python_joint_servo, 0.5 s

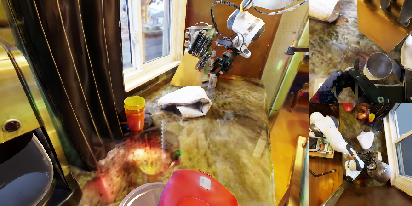R joints -9 31 -38 -101 60 107 53, 569 -304 87, 34 49 -80, 82 -57 -1, 62. Camera 207 594 376, 61 -63 -48, -72 -69 -1
arm.servo_j([-0.149, 0.549, -0.657, -1.758, 1.040, 1.866, 0.930])
arm.gripper.move(0.062)

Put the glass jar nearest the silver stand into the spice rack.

arm.servo_j([-0.156, 0.575, -0.651, -1.744, 1.054, 1.874, 0.920])
arm.gripper.move(0.052)
